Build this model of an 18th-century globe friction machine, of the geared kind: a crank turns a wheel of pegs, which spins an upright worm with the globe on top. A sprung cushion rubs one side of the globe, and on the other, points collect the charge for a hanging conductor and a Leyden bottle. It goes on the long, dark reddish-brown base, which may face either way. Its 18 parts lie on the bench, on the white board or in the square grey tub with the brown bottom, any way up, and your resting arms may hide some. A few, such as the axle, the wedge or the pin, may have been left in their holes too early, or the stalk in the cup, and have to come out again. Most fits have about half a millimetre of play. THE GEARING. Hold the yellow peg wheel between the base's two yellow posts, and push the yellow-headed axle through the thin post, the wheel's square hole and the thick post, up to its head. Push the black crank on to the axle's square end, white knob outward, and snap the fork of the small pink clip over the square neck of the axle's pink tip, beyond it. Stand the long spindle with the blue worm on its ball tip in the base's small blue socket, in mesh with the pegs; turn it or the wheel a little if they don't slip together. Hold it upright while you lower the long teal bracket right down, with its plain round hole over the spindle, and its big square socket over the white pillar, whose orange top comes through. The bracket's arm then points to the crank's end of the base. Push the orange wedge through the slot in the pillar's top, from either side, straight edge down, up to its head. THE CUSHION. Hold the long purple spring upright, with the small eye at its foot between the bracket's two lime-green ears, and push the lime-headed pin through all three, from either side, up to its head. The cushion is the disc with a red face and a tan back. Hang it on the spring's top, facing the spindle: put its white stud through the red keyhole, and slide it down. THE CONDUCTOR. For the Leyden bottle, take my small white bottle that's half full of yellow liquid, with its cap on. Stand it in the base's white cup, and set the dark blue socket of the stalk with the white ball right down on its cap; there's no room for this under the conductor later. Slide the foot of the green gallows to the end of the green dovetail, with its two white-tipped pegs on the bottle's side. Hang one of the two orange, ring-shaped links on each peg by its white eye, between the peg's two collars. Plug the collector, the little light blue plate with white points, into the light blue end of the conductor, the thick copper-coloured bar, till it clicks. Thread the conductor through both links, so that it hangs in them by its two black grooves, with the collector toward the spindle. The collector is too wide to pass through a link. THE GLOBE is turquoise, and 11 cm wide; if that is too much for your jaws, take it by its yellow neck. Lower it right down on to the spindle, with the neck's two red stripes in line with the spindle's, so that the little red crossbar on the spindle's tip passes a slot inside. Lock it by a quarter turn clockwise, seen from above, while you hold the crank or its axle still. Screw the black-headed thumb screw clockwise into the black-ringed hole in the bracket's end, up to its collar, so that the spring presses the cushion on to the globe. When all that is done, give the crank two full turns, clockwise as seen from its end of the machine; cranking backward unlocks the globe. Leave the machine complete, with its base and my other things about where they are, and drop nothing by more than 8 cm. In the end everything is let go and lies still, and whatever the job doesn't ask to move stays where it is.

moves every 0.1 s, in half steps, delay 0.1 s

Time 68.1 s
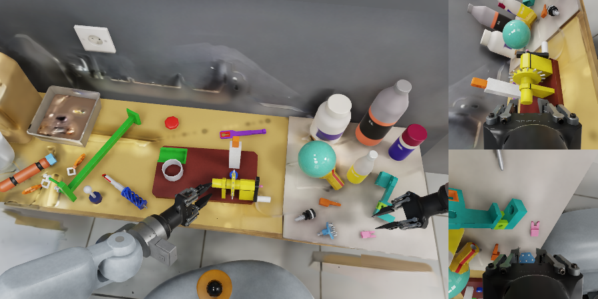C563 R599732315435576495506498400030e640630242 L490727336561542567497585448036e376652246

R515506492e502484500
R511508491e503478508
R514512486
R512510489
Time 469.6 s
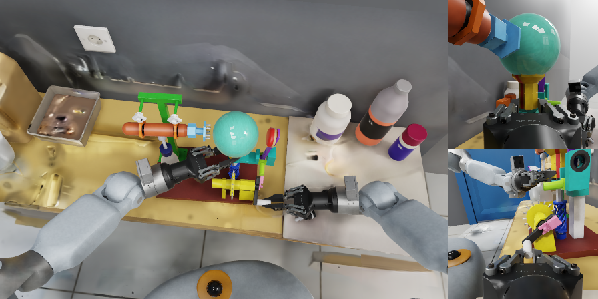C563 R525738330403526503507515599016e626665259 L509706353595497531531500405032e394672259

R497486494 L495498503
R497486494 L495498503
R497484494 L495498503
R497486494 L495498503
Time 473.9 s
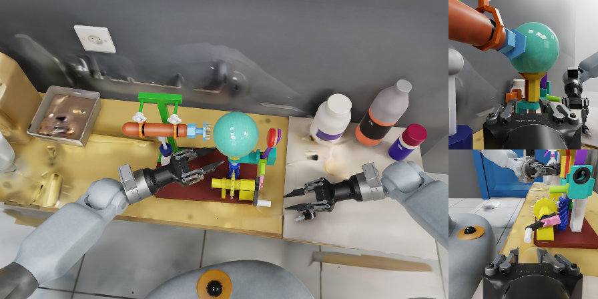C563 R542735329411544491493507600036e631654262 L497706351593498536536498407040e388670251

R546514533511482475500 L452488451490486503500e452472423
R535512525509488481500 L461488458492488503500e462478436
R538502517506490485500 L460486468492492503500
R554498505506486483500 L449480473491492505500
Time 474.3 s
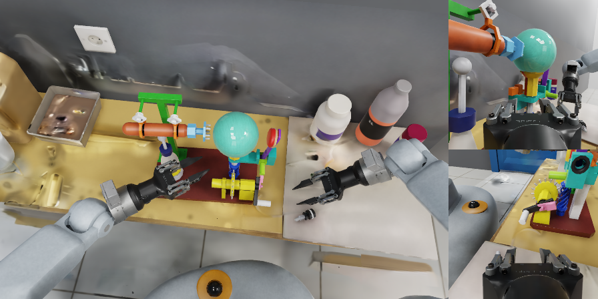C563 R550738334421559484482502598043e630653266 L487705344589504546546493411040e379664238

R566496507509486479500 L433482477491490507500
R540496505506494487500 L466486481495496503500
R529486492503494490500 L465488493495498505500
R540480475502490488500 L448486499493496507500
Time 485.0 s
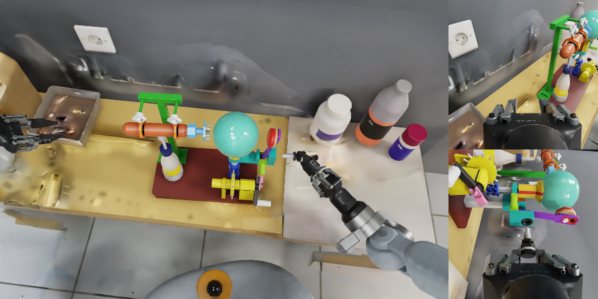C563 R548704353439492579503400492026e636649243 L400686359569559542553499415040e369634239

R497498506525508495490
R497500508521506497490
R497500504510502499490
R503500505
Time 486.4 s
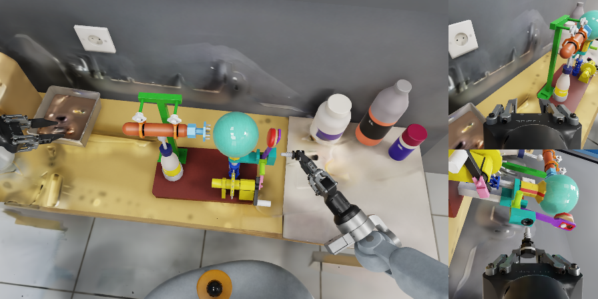C563 R547703353443479580500403475026e631660240 L400686359569559542553499415040e369634239

R488500498
R486500498
R484500500
R482500500
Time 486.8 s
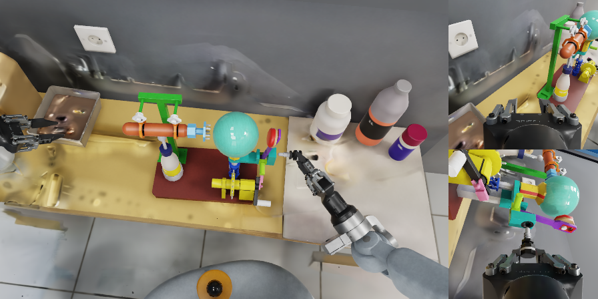C563 R545704353443479580500403475026e631661240 L400686359569559542553499415040e369634239

R482498500
R482498500
R486498498
R486500498
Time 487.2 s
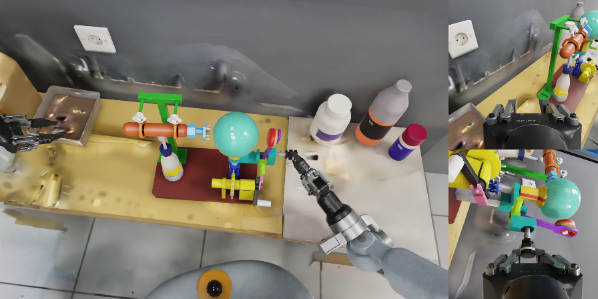C563 R542703354443479580500403475026e630663240 L400686359569559542553499415040e369634239

R486500498
R486500500
R490498501
R494498499
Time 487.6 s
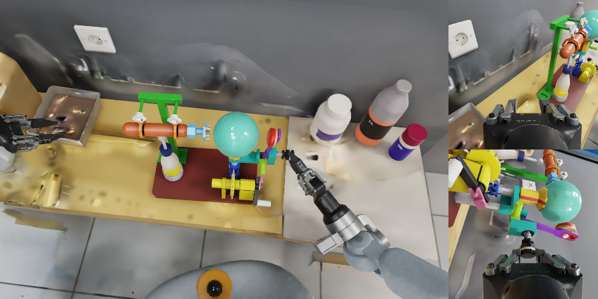C563 R540704354443479580500403475026e629663240 L400686359569559542553499415040e369634239

R496500497
R496500497
R496500497
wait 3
R496500499484498500490
R496500499469496502490
R496498497464496501490
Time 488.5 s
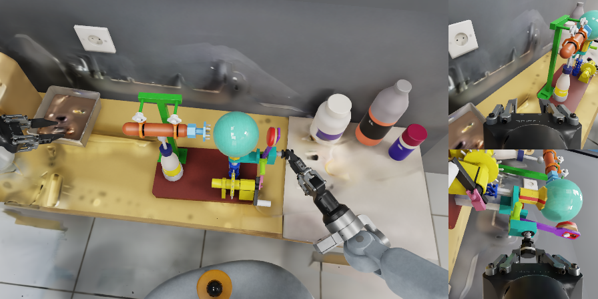C563 R540704354443485581501402483026e631660241 L400686359569559542553499415040e369634239

R494498497464498501490
R495498495464498501490
R495498495463498503490
R494496497463496503490
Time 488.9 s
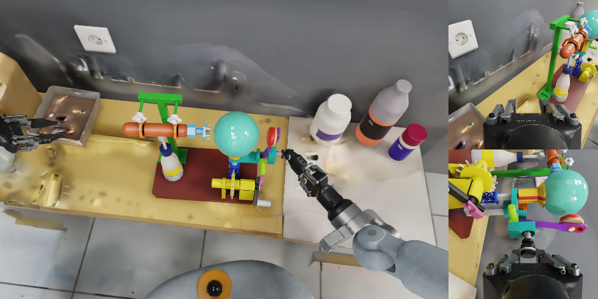C563 R540704354443507582504401510026e637644245 L400686359569559542553499415040e369634239

R494496497464496501490
R494496497466496499490e506402555
R494496497465496501490e494388574
R494496497465498501490
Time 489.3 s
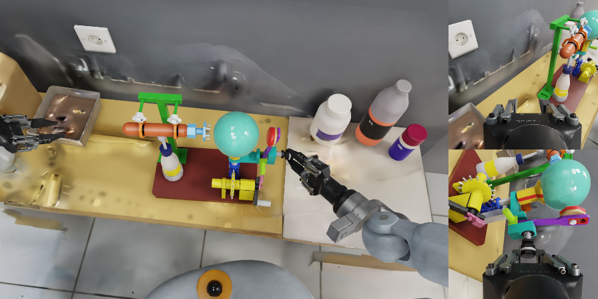C563 R540705354442528577506408538026e639625256 L400686359569559542553499415040e369634239

R492494499466496499490
R492494499465496501490e459380579
R492492499465496501490e456388569
R492496499466496499490
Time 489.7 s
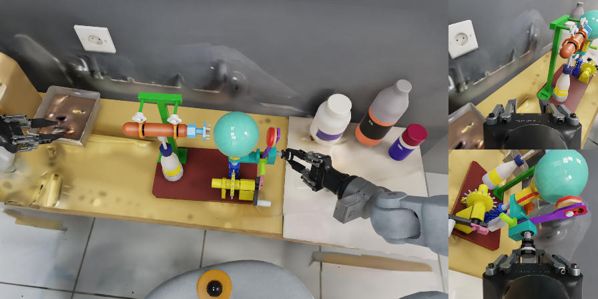C563 R540705353441546567508422562026e634604269 L400686359569559542553499415040e369634239

R492492501465496503490
R492490501467496504490
R492490503467496504490
R491490505467496504490
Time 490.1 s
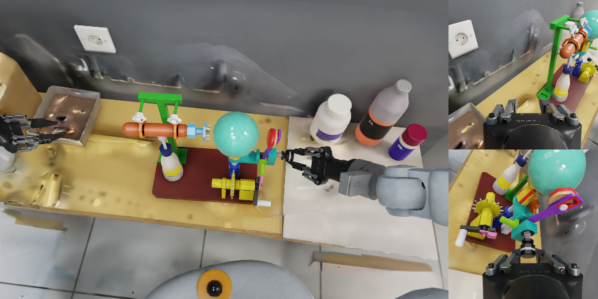C563 R540706352440562551509442581026e628591275 L400686359569559542553499415040e369634239

R491490505467498504490
R491490505467498504490
R491490505465496503490
R491492505465496503490
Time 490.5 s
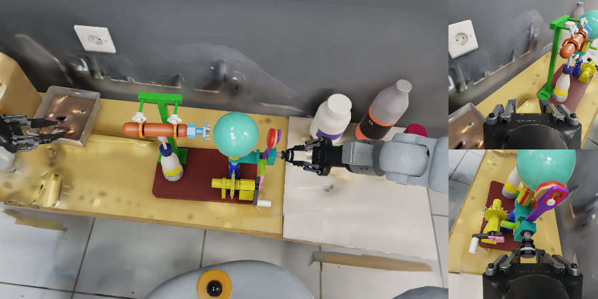C563 R540706351438572532509466594026e624586278 L400686359569559542553499415040e369634239

R495494507467498504490e479498531
R495494509467500504490e481504534
R495494509467500504490
R494494511467498504490
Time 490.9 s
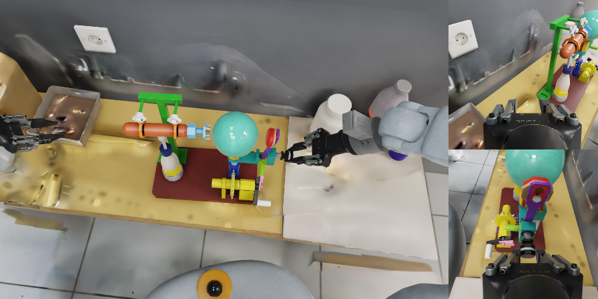C563 R539706350437576511509493599026e619585285 L400686359569559542553499415040e369634239

R494494511465498503490
R494494511465500503490
R492494513467500504490
R492496513467500504490
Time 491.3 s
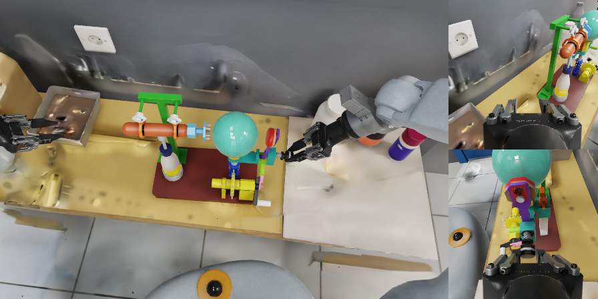C563 R539706350435575490509520598026e612586295 L400686359569559542553499415040e369634239

R492496513465500503490
R492496513465500503490
R492496515467500504490e463546549
R492496515467500504490e465554548
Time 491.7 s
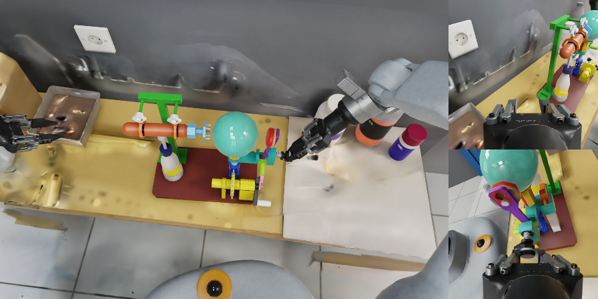C563 R539705349434569470508546588026e604592306 L400686359569559542553499415040e369634239

R490498515467500506490
R490498515481500503490
R492500515
R495496509
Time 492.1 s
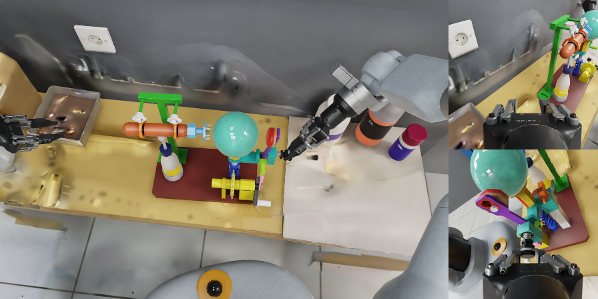C563 R539705350433561457506562578026e598600313 L400686359569559542553499415040e369634239

R495496507
R495496507
R495496507
R495496507
R495496505
R497496506
R497496506
R497498506
R497498506
R497498506
R497498506
R499498506
R499498504
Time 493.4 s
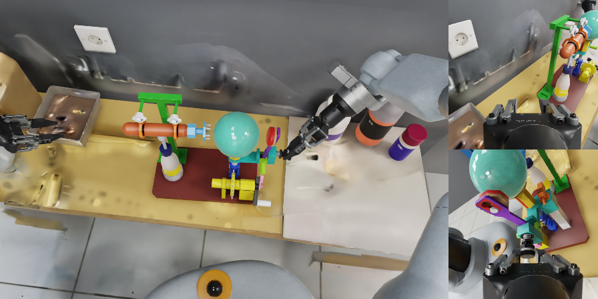C563 R538705350433561457506562578026e598600313 L400686359569559542553499415040e369634239

R499498504
R499498506
R499498506502502500534
R499498504502502500534
R504500499500500500528
R507506491498498500510
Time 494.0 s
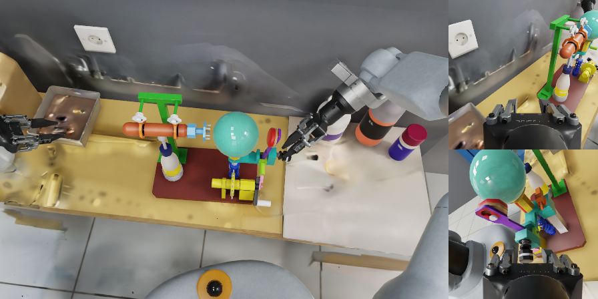C563 R537704352432561459506561579053e598600313 L400686359569559542553499415040e369634239

R505506493
R503504494
R501502496
hold
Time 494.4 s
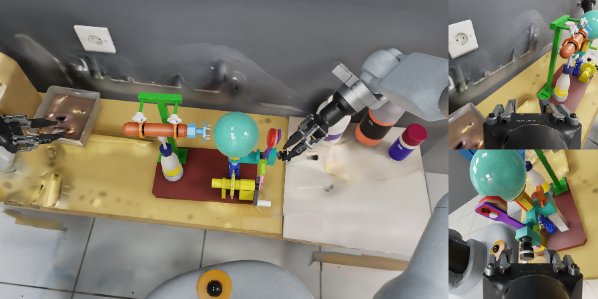C563 R538704351432560458506561579058e599600312 L400686359569559542553499415040e369634239

R501504496514498498500
R499506494531498498500
R495494491534498501500
R493490493535500499500
R495492495536500499500
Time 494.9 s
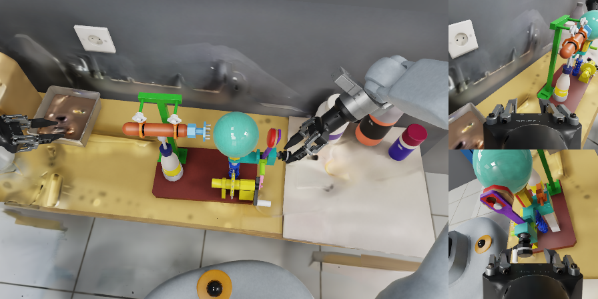C563 R539707351434570472507543590058e605594306 L400686359569559542553499415040e369634239

R493490493536498501500
R495492495536500501500e555490439
R493492495536500501500e555498439
R491490495534500501500
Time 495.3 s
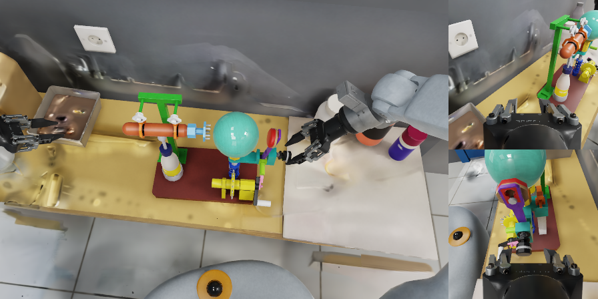C563 R539707352436576492507516598058e615590295 L400686359569559542553499415040e369634239

R491492495534500501500
R493492495536500501500
R493494493536500501500
R493494495536498501500
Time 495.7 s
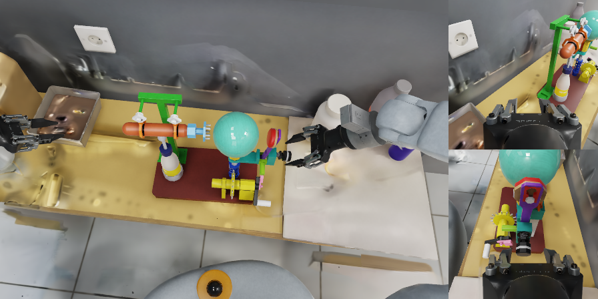C563 R539707353437576514508489599058e623591283 L400686359569559542553499415040e369634239

R493494495534498501500
R493494495534500501500e540538445
R493496495536500499500e538544447
R493496495536502501500
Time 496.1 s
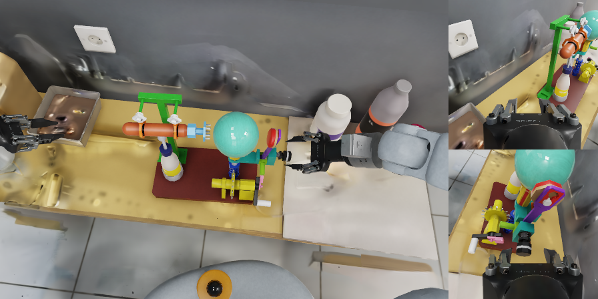C563 R539706353438571534506462592058e630596274 L400686359569559542553499415040e369634239

R495496495534500501500
R497498495534500501500
R497498495535500499500
R497502492533500498500
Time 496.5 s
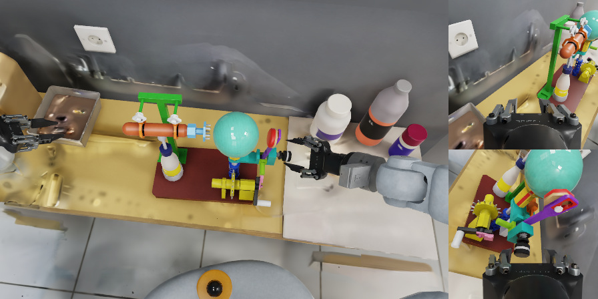C563 R539705354438559552506437578058e634602268 L400686359569559542553499415040e369634239

R497502494533500498500
R499506494533500498500
R499506494535500499500
R501506496534502501500
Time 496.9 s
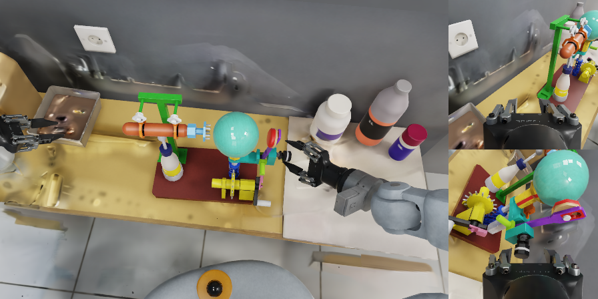C563 R538704354439544566504418558058e637610264 L400686359569559542553499415040e369634239

R504508499532502500500
R506506503535502499500
R507504505535504499500
R508504503535504499500
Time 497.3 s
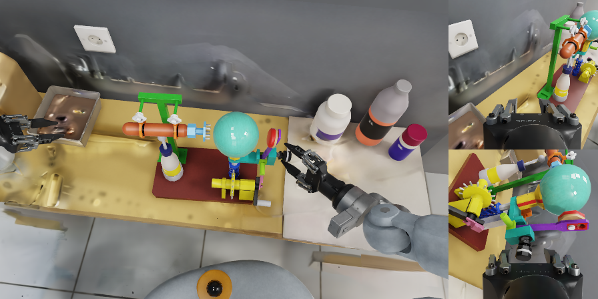C563 R537704354439525575502406534058e639628255 L400686359569559542553499415040e369634239

R507502505535502499500
R507504507535502499500
R507504507537502497500e477588459
R507504507536502499500e473584464
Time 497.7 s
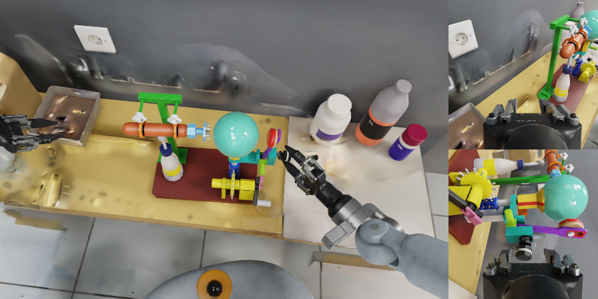C563 R537703354438505579501400507058e637645246 L400686359569559542553499415040e369634239

R511504510535504499500
R509506507518504499500
R505506507
R501498504
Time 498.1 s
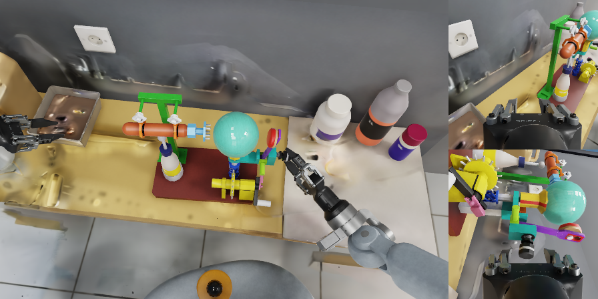C563 R538704354440491579500401489058e632658241 L400686359569559542553499415040e369634239

hold
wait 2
R502502498507502507500
R501504496512504516500
R501512496508504515500
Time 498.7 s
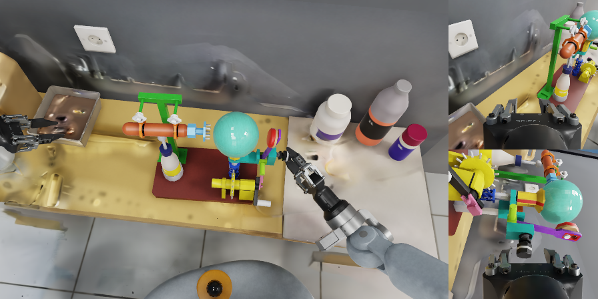C563 R538703354441485579504401485058e631660241 L400686359569559542553499415040e369634239

R502508500503502506460
R502502502500500500460
R500500500500500500460
R500498500500500500472
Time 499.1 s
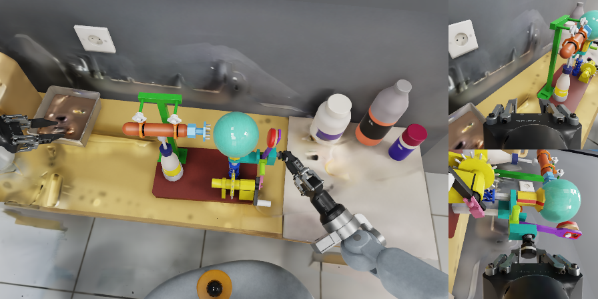C563 R538704354443481580508402482027e628665239 L400686359569559542553499415040e369634239

R498500500500500500475
R500500500500500500475
R500500500500500500476
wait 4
R498498500493498495490
R498498500483496492490
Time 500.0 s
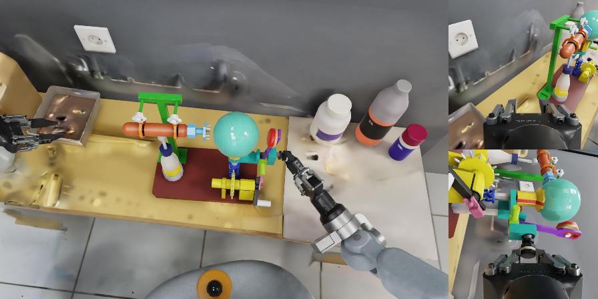C563 R538704354442482580508402483026e629664239 L400686359569559542553499415040e369634239

R498496500481496489490
R498496498481496489490
R498498498473498494490
R498500498466498499490
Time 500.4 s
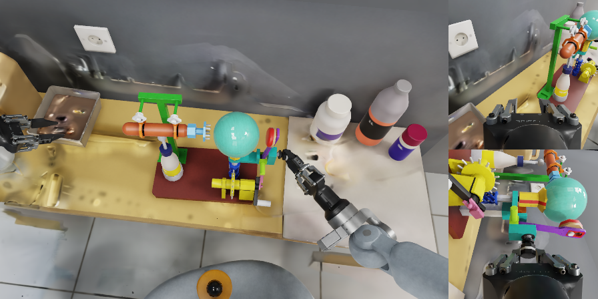C563 R538704355440498580502400498026e634653242 L400686359569559542553499415040e369634239

R497500495465498501490
R497500495465498501490
R497498495464498501490
R497498495464498501490
